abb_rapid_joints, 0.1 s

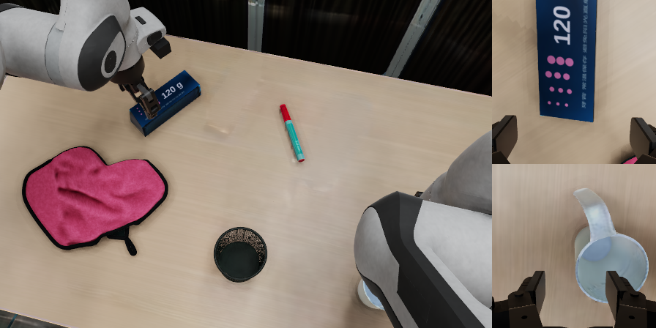R joints -5 -19 -1 -158 0 137 40, 367 -285 167, -4 0 -100, -100 0 4, 47. L joints 4 26 -6 -113 5 140 -12, 618 234 98, 2 1 -100, -62 -78 -2, 85. Camera 178 -59 822, 42 7 -91, 15 -99 0
T_ROB_R: MoveAbsJ [-4.8,-18.6,-0.6,-157.7,-0.3,136.6,39.9], vmax, fine, tool0;
T_ROB_R: g_MoveTo 46.7;
T_ROB_L: MoveAbsJ [4.3,25.5,-6.3,-113.2,5.2,139.6,-11.8], vmax, fine, tool0;
T_ROB_L: g_MoveTo 84.6;

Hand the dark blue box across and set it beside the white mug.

T_ROB_R: g_MoveTo 46.6;
T_ROB_L: MoveAbsJ [4.3,27.2,-6.9,-108.9,4.1,135.5,-12.2], vmax, fine, tool0;
